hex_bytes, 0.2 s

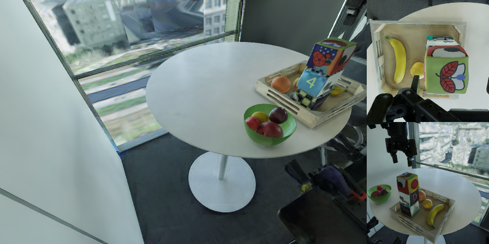R 448 184 519, 1 100 1, -89 2 -46, 88. Camera 496, -6 71 70, 100 9 0

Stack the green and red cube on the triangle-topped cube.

7EF7FF80480080080000E
